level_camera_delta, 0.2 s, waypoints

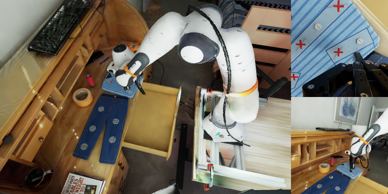R -131 915 641, -2 100 0, 43 0 -90, 1. Camera 1109, 0 85 53, 100 0 0

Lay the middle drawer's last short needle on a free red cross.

R460501530499510498499
